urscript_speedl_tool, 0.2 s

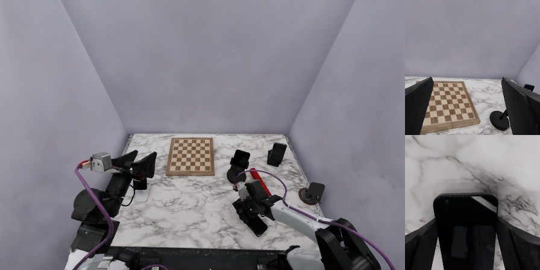R 209 861 309, -28 90 35, 80 1 61, 71. L -205 450 354, 24 -31 92, 88 -33 -34, 87. Camera 884, 0 71 70, 100 1 0

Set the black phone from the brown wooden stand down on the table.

speedl(in_tool([0.004, 0.004, 0.000, 0.00, 0.01, 0.01]), a=5) # right
rq_move(92) # right
speedl(in_tool([0.000, 0.000, 0.000, 0.00, 0.00, 0.00]), a=5) # left
rq_move(0) # left
